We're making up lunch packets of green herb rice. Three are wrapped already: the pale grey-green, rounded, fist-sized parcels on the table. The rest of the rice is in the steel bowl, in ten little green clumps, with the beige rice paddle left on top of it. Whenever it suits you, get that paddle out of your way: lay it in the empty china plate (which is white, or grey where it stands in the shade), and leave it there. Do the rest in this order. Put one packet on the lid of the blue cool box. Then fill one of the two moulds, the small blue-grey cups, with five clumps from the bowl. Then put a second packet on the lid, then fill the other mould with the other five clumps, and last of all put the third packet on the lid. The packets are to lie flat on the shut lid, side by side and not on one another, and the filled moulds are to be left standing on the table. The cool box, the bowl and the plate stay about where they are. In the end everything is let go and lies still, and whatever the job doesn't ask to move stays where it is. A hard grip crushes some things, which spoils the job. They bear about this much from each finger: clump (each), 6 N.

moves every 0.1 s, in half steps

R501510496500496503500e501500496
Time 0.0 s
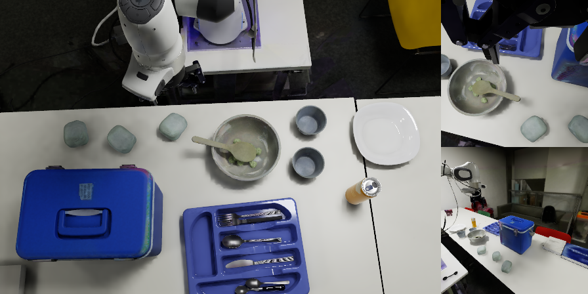C573 R469706340503600499595498531088e490634459

R501540486502484507500e504498483
R504584473504464514500e508496462
R508634462507442524500e511494439
R513678459510424529500e515494419
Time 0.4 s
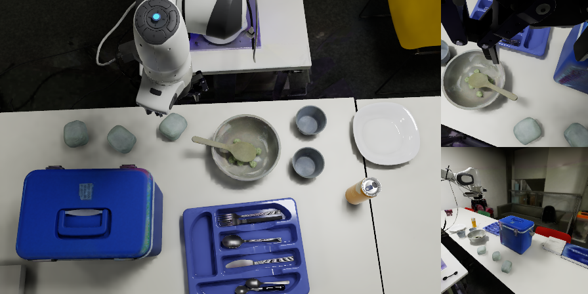C573 R470717336497600501588503547088e490633454

R522706467513408529500e518496406
R532720480515396526500e517500397
R541720498518390520500e517506397
R545704514519392515500e514510405
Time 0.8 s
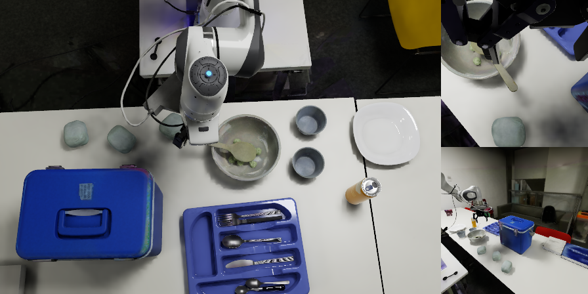C573 R476746333484599503559507580088e493633441

R546678525518400510500e512512416
R543640530515416504500e508512434
R529592524509440502500e504508457
R510546513504464501500e502504481
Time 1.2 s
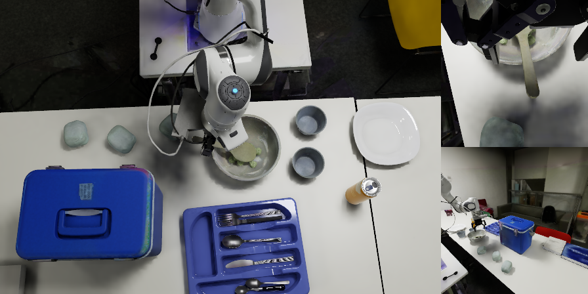C573 R485772338479598504517500598088e494635429

R497514503500480500500
R491498498497490500500
R491494498497494500500
R493494499
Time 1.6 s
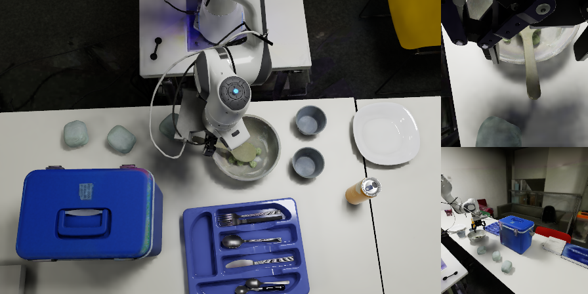C573 R485773338480598503513499599088e494635428

R494494501
R494496501
R496496502
R497496503
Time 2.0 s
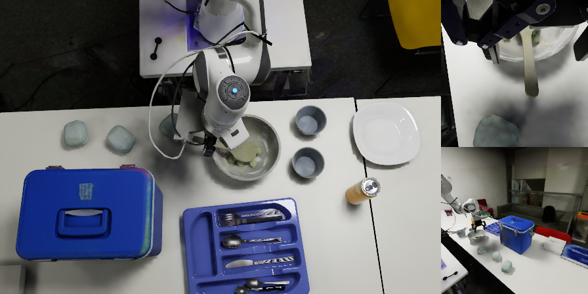C573 R484773338479598503511500599088e494635428

R500496503
R500496503
hold
hold
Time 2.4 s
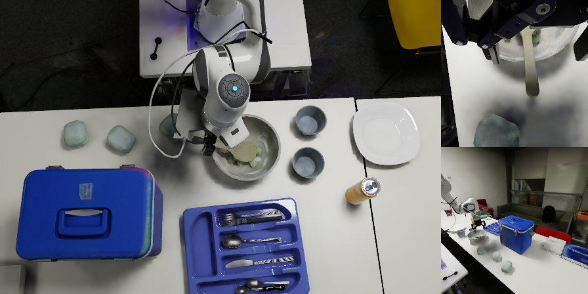C573 R484772338479598502511500599088e494635429

hold
hold
hold
R493528499500502500472
R484558500500504500472
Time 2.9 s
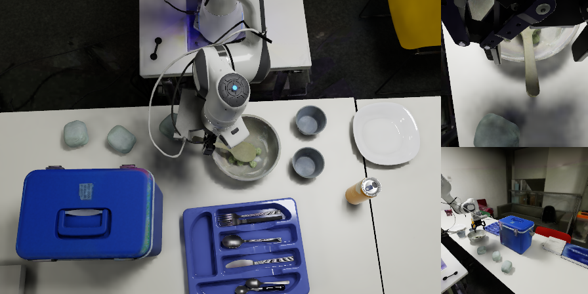C573 R484773338479598502511501599080e494635428

R479584501500506500475
R476604501503506500485
R481584498503508500495
R489558494503506500500
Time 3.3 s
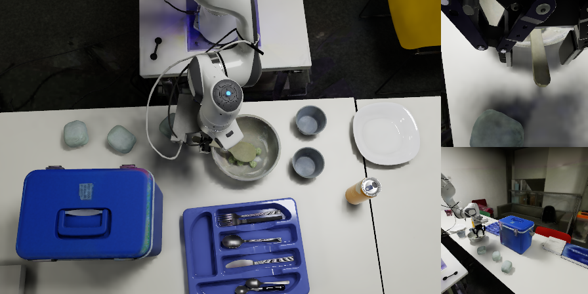C573 R481784340480598502511500599059e493637421

R496530489500506500500
R497512485499506502500
R497508485499506502460
R496510486499506502460
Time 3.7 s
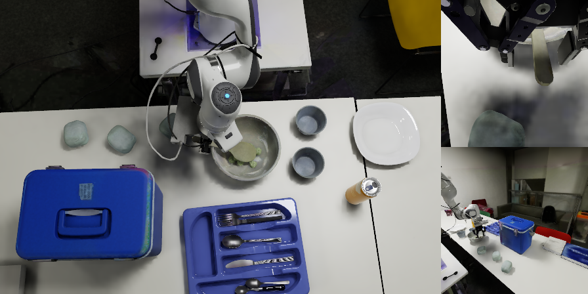C573 R481786340480598502511500599056e492638419

R496512489499506502460
R498512493502504501460
R499510494502502501463
R501506496500502500473
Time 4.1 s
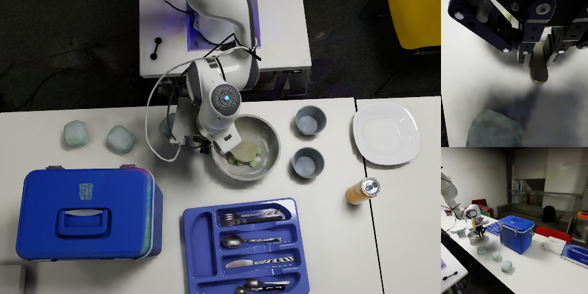C573 R480786339480598502513500599020e492638418

R501506496500502500481
R501506498500502500481
R503490503500500500481
R504472508
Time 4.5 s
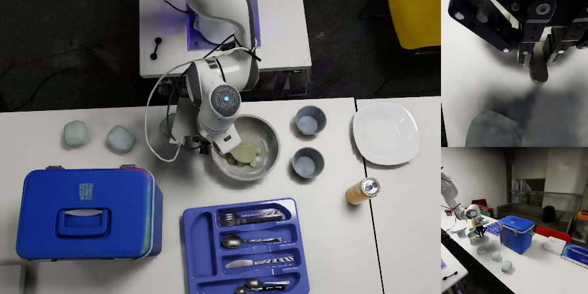C573 R480786338479598502513500599019e492638418

R504442508499500489490
R505412509498500475490
R504390508497498466490
R501380508497496463490
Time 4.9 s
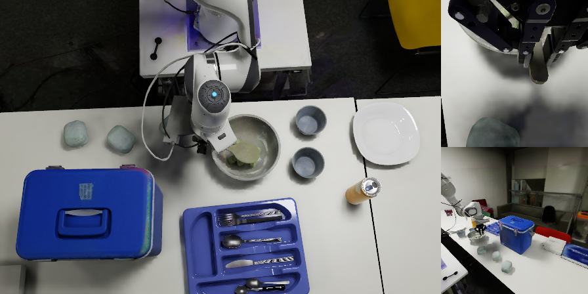C573 R481780337488599501515501599019e492637422

R500406513497494472490
R504438517500494482490
R508468519502494488490
R510486519502496491490
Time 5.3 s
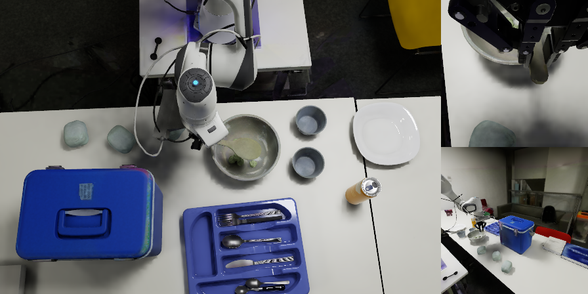C573 R480769336497600499515501599019e492634431

R510492519502496494490
R509492518502496494490
R507490516501496496490
R504490514
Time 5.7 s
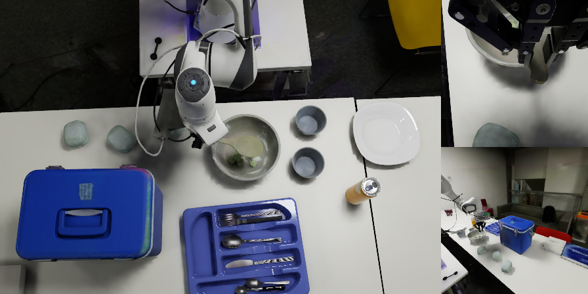C573 R481769337499600500514500599019e492634432

R502492510
R501494506
hold
hold
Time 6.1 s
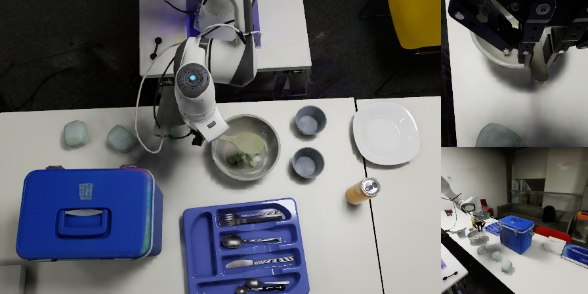C573 R481768339500600500513500599019e493634434

hold
R500504497
R500502497
R500502497
R500502497
R500502497
R500502497
R500502497
R523504501
R549506504
R576508508
R595508514
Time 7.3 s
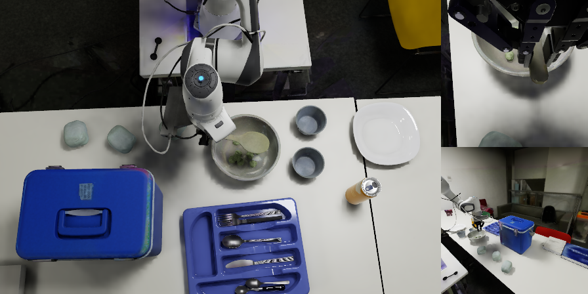C573 R485769339500600500512500599019e494634434

R604506516
R578502512
R576500511
R578500512496504499490
